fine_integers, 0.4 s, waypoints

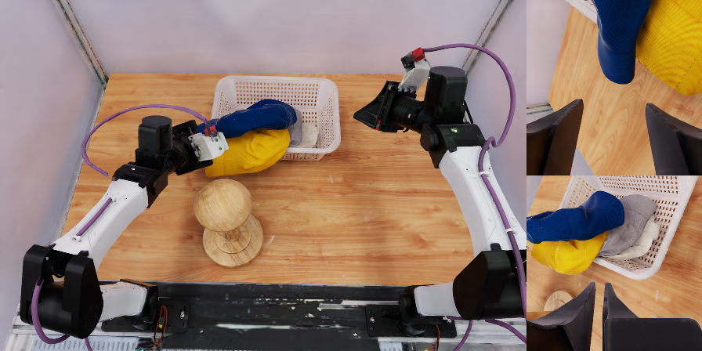R 385 -182 282, 71 58 -39, 36 -78 -51, 10. L 380 224 173, 78 -33 -53, -62 -37 -69, 59. Camera -170 13 951, 51 3 -86, 2 -100 -2
38497,-18152,28151,-21786,-1009,-11623,1026,38000,22378,17273,-19866,15835,-13575,5920

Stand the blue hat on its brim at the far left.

33787,-16818,32182,-19273,883,-9686,904,37992,22380,17248,-19871,15838,-13569,5776
